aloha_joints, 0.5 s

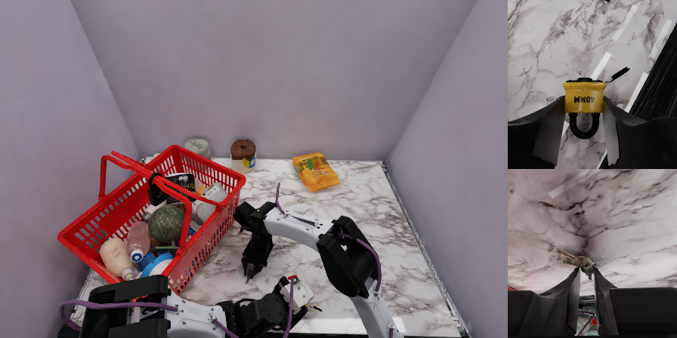R joints 46 129 99 -59 -9 71, 245 39 15, -12 11 -99, -42 -91 -4, 17. L joints -77 97 34 39 -19 -7, 145 -92 67, 50 -77 -39, -84 -54 -1, 44. Camera -79 30 826, 70 1 -72, 2 -100 1
[-1.345, 1.685, 0.594, 0.678, -0.328, -0.120, 0.42, 0.799, 2.256, 1.720, -1.037, -0.148, 1.237, 0.16]

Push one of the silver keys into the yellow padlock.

[-1.345, 1.685, 0.594, 0.678, -0.328, -0.120, 0.29, 0.799, 2.210, 1.734, -1.054, -0.152, 1.237, 0.02]
